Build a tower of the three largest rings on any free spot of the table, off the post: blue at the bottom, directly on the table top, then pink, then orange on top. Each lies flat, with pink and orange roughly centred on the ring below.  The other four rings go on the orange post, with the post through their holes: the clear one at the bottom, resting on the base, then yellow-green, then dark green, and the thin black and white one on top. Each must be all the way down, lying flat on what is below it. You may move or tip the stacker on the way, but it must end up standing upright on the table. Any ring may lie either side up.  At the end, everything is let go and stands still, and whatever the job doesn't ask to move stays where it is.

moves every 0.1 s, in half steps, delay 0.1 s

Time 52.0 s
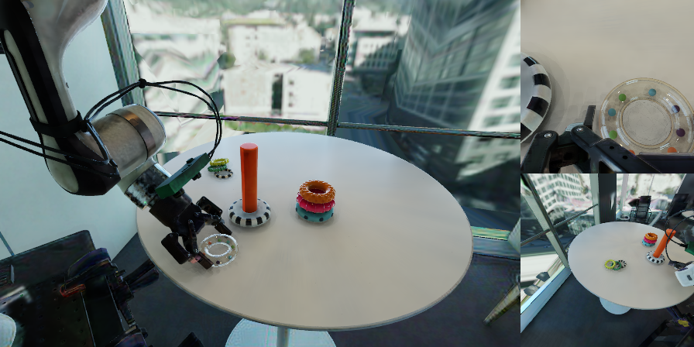C529 R481604350572565477470500405088e418450332

hold
hold
hold
R500500498498502498460
R500500498498500498460
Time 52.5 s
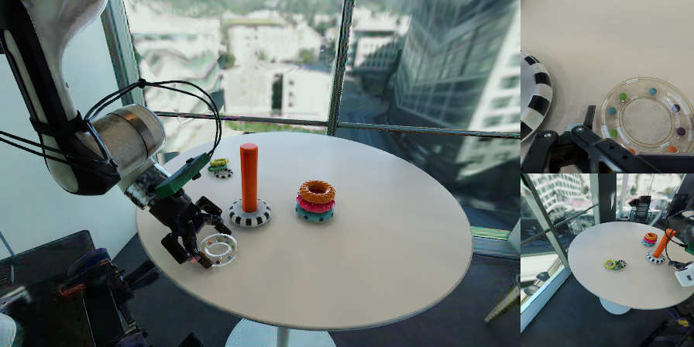C529 R481604350572565478470500405087e418450332

R500500498498500498460
R500500498498502498460
R500500498498502498460
R500500498500502498460
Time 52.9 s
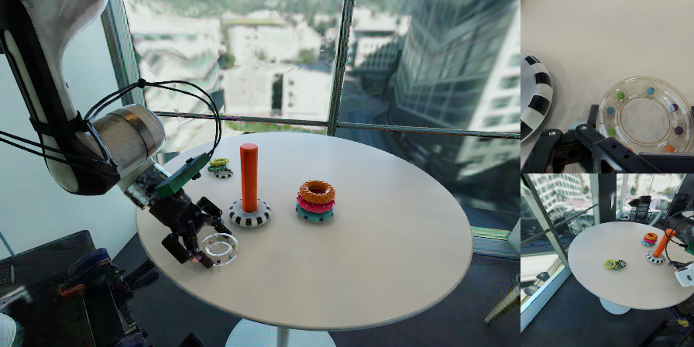C529 R481604351573565478470500405083e418450332

hold
hold
hold
hold
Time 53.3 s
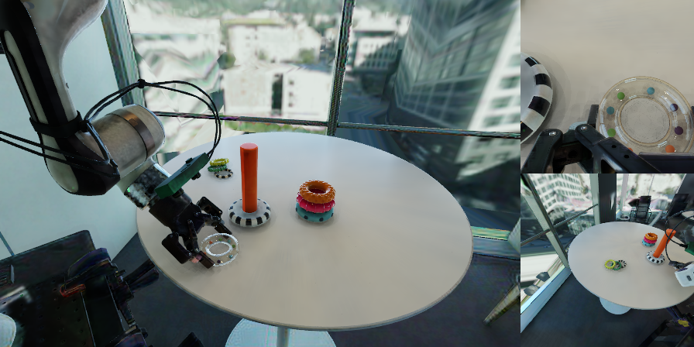C529 R481604350573565477470501405083e417450332

R500470498
R500440500
R504390511498496500490
R508342522498492502490
R510306532500488502490
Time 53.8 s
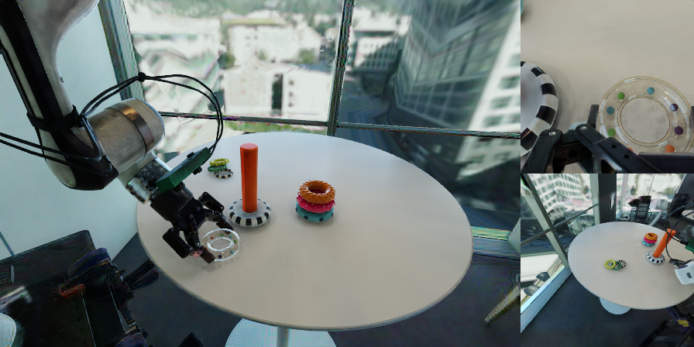C529 R482599352573564476469500405083e414448328

R507290538502484502490
R503286541502482502490
R501292539502480502490
R501308541501480504490
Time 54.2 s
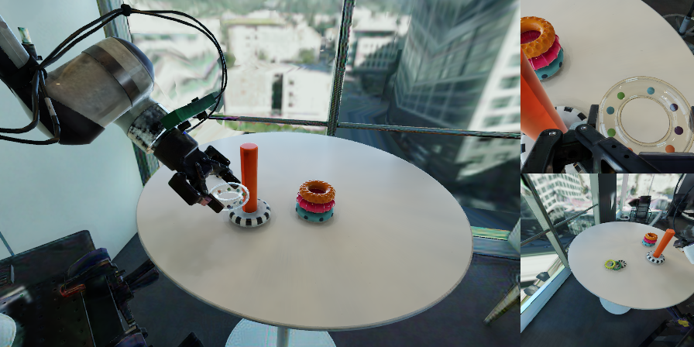C529 R487572359575563478472500404083e401440309

R500322543502480502490
R507376552500482502490
R517426566500484502490
R528484582498488502490
